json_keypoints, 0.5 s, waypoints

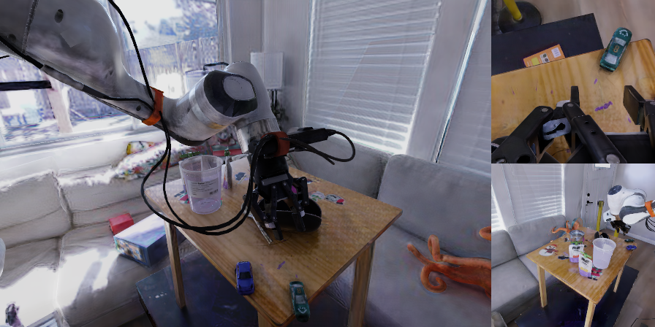R 475 -225 85, -13 -53 -84, -95 30 -4, 49. Camera 133 -456 400, 64 66 -39, 71 -71 -2
{"arm": {"points": [490.8, -161.8, 185.8, 507.7, -235.3, 86.2, 441.9, -214.4, 83.7]}}

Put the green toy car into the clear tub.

{"arm": {"points": [504.4, -184.4, 166.8, 481.9, -273.4, 82.0, 425.7, -231.5, 81.9]}}
